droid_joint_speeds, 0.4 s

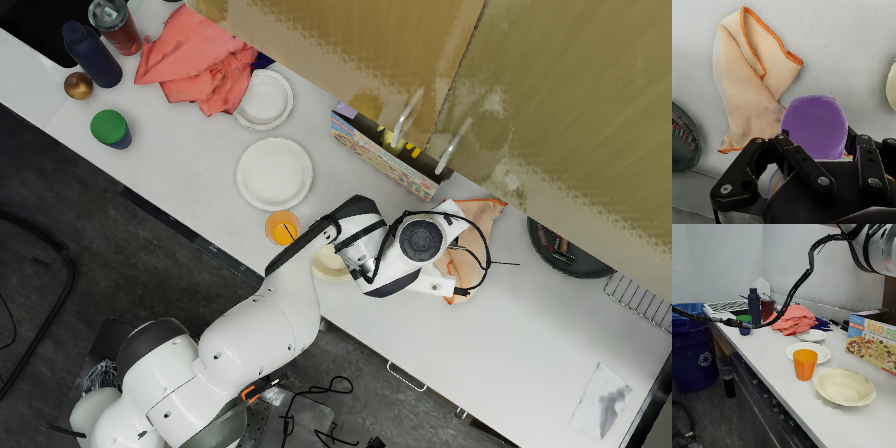R joints -30 22 -4 -105 9 140 -50, 594 -371 115, 24 -7 -97, -17 98 -11, 59. Camera 295 -286 1460, 19 7 -98, 36 -93 0

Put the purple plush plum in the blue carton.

[0.00, 0.00, 0.00, 0.00, 0.00, 0.00, 0.02, 0.79]
